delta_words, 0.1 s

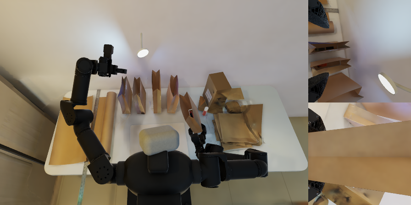R 286 1271 549, 6 32 94, 91 -40 8, 69. L -263 911 784, 10 80 60, 99 0 -16, 92. Camera 1434, -2 86 51, 100 3 0

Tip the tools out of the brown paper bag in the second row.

R right 9 near 4 tipaway 1 ccw 2 tipright 9 close 41
